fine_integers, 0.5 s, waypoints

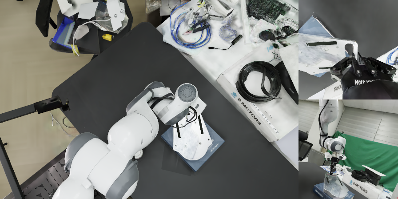R 703 111 96, 17 5 -98, 54 83 14, 17. Camera 352 -33 1354, 18 21 -96, 76 -65 0
70319,11144,9568,8620,28586,1483,1730

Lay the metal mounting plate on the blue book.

70163,9639,6564,7597,28746,-399,3
